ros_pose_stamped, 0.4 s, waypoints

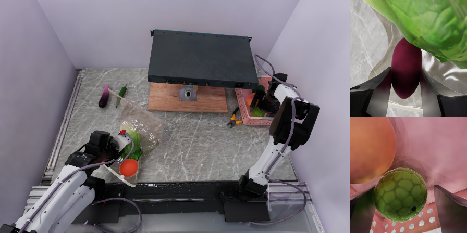R 391 -463 43, 29 -15 -95, -47 -88 0, 77. L 172 276 41, 52 -13 -84, -66 -68 -30, 39. Camera -122 8 855, 52 -3 -86, -2 -100 2
right_pose: {position: {x: 0.3914, y: -0.4628, z: 0.0430}, orientation: {x: 0.957, y: -0.241, z: 0.159, w: 0.039}}
right_gripper: {position: 0.0772}
left_pose: {position: {x: 0.1721, y: 0.2764, z: 0.0414}, orientation: {x: -0.875, y: 0.394, z: -0.277, w: 0.048}}
left_gripper: {position: 0.0394}

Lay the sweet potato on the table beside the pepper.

right_pose: {position: {x: 0.3895, y: -0.4609, z: 0.0936}, orientation: {x: 0.957, y: -0.236, z: 0.161, w: 0.040}}
right_gripper: {position: 0.0784}
left_pose: {position: {x: 0.1686, y: 0.2761, z: 0.0511}, orientation: {x: -0.876, y: 0.392, z: -0.276, w: 0.048}}
left_gripper: {position: 0.0000}
